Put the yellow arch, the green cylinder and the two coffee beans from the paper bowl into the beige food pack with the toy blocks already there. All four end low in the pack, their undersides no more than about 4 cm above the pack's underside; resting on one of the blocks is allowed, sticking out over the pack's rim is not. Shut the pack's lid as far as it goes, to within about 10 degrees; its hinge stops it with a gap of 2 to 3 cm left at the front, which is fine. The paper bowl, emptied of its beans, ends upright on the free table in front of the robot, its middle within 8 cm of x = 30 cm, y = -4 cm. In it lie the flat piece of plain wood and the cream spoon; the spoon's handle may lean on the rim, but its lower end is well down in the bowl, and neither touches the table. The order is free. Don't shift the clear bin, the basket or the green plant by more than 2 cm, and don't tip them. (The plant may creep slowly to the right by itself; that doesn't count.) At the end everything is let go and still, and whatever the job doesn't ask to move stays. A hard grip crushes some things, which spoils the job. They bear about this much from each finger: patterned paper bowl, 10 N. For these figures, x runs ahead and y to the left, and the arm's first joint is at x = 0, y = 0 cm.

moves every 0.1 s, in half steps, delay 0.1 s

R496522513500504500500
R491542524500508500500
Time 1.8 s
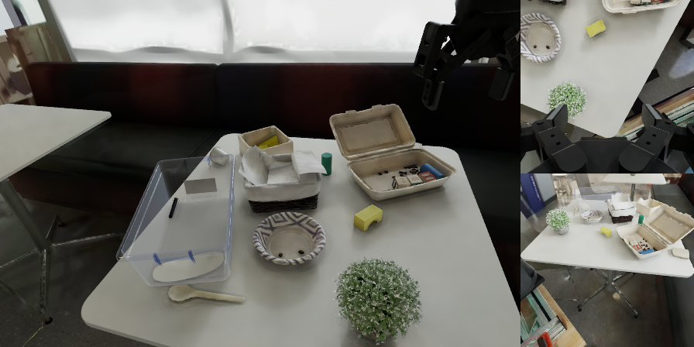C534 R565548350500600502599499514085

R483586547500530500492
R476624568498552500492
R470656583498578500483
R468676594496600501483
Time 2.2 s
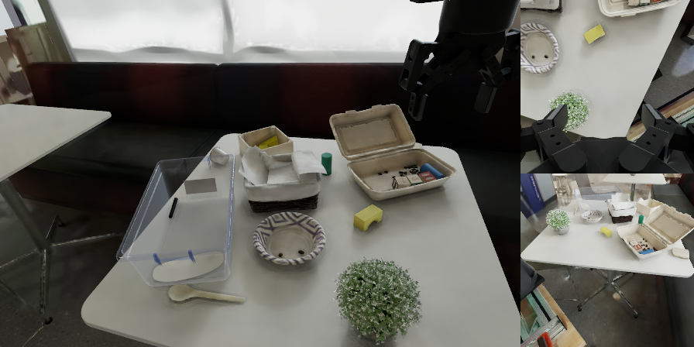C534 R563555356500600503600500504082

R466686598496614501476
R466690598496624503478
R467694600496626503485
R465698600496624503487
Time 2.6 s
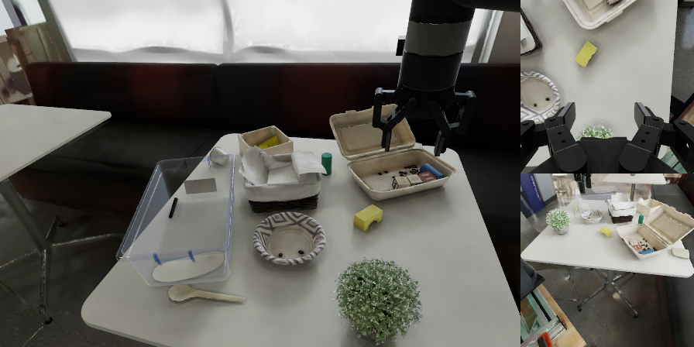C534 R559576368500600502592500460063

R466688596496604501500
R469680590496584501500
R475652573496556501500
R481626560498534500500
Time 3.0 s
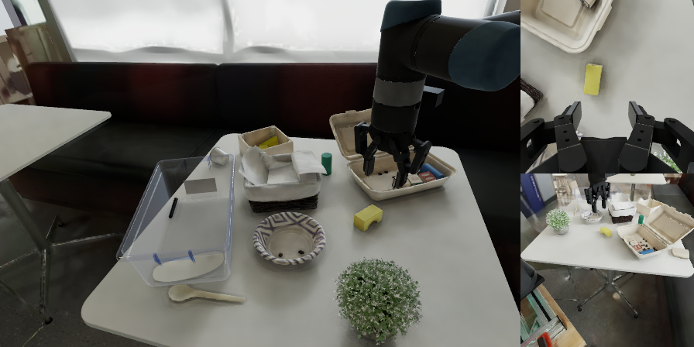C534 R554598380500600501565501424055

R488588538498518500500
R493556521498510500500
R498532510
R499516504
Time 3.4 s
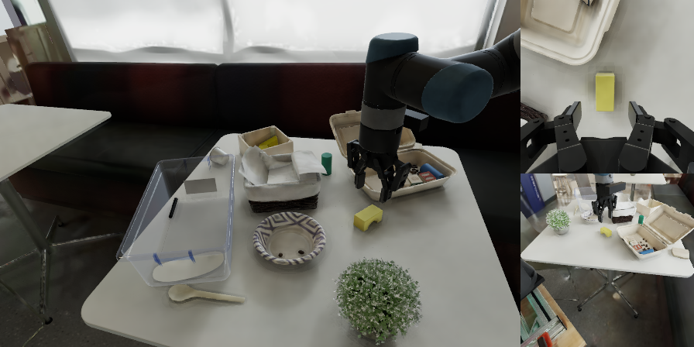C534 R552610386500600501557501418055

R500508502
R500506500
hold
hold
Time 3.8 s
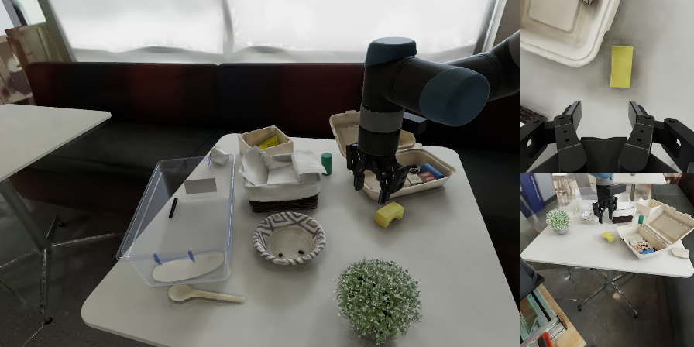C534 R552611386500600500556500417055

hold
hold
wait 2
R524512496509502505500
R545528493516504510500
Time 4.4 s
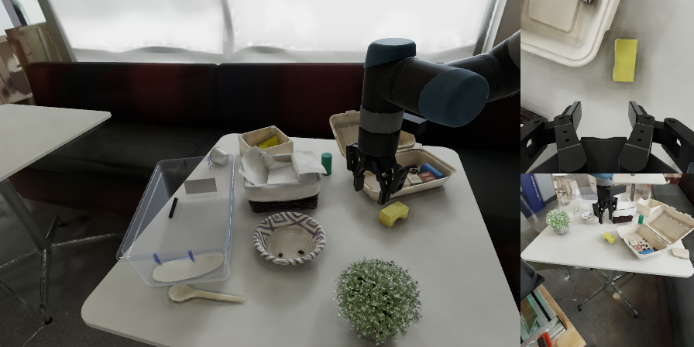C534 R552612386500600500556500417055

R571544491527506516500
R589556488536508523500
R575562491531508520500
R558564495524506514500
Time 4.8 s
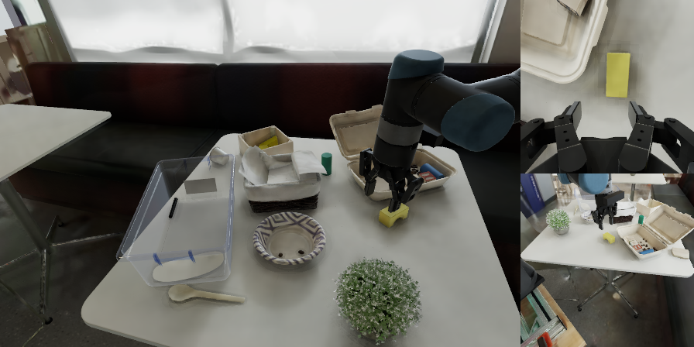C534 R559617386494599509553511416055

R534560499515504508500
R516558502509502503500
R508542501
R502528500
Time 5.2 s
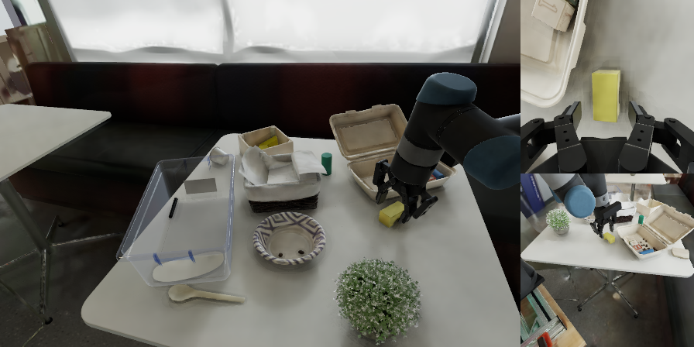C534 R564624386490598518550520416055

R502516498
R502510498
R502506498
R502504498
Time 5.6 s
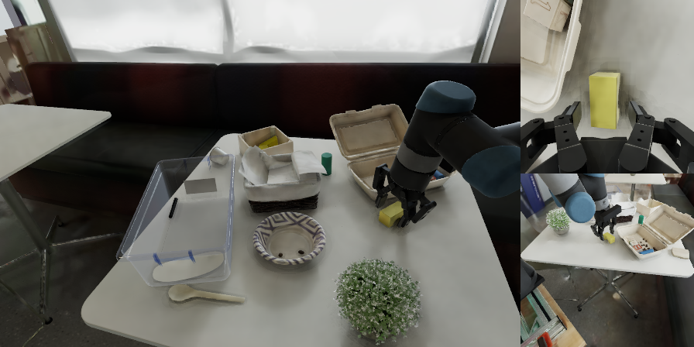C534 R565626386490598518550521416055

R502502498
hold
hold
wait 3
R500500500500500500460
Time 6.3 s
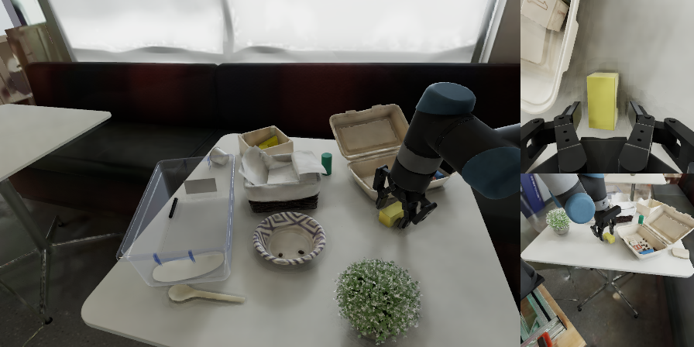C534 R565627386490598518551521416055

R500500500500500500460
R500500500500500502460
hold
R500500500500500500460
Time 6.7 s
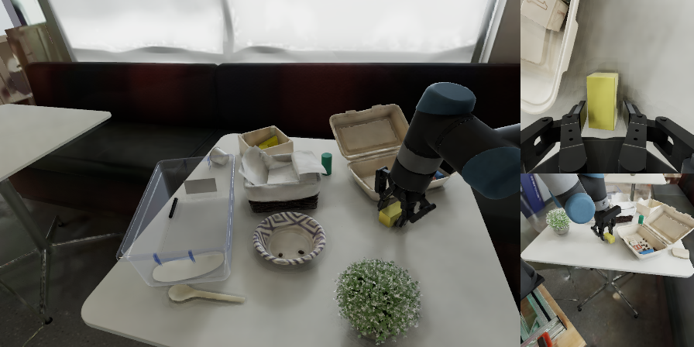C534 R565627386490598518551521416037

R500496498500500500470
R500496498500500500470
R500496498500500500470
hold
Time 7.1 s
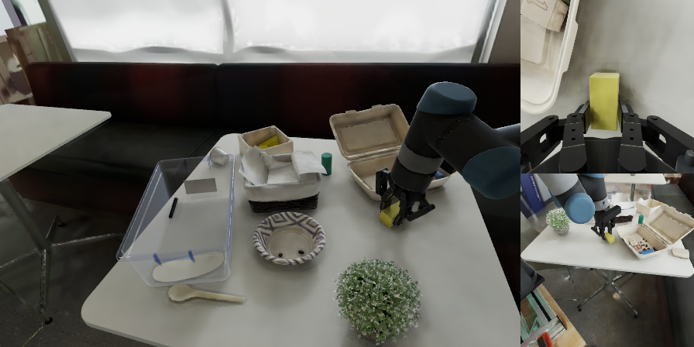C534 R565627386490598518551521416030

hold
hold
hold
R498468500500502500490
R498440502498506500490
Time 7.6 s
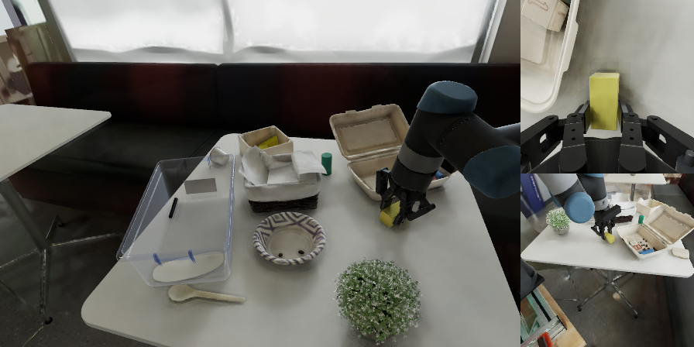C534 R565626386490598518551521416030

R499404508494538503490
R500378514492568503490
R500374524489596506490
R499376533487614506490
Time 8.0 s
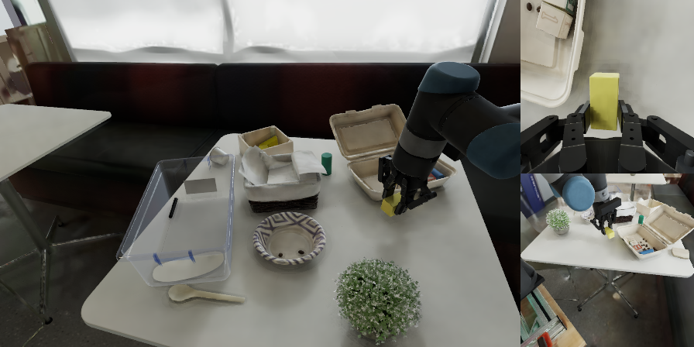C534 R565617386491598517539519410030

R499392547487624506490
R499406559487630506490
R499432573485632506490
R499452585485632506490
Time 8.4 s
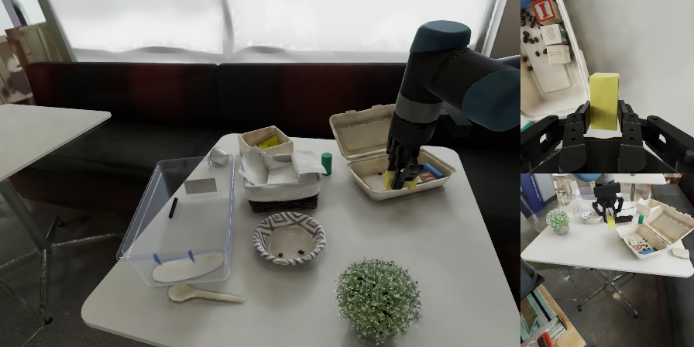C534 R565604391497599514490514401030

R500478593485632506490
R501500599485632506490
R502524603485634506490
R500542607485634506490
